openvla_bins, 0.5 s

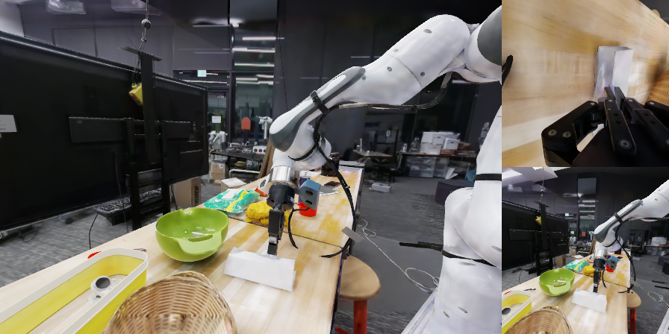R 54 204 509, -21 84 -49, -21 -53 -82, 8. Camera 335, 3 -98 -18

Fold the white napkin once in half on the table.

129 128 130 128 128 128 63
